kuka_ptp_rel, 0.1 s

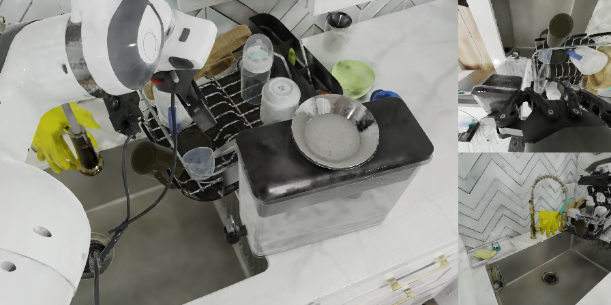R joints 54 31 -38 -66 -1 101 60, 673 271 246, 24 -25 -94, 63 77 -4, 61. Camera 259 7 832, 51 27 -82, 46 -89 -1

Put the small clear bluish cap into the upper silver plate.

PTP_REL {A1 -0.13, A2 -0.01, A3 0.22, A4 -0.50, A5 0.70, A6 0.30, A7 0.28}
GRIP(61.3)
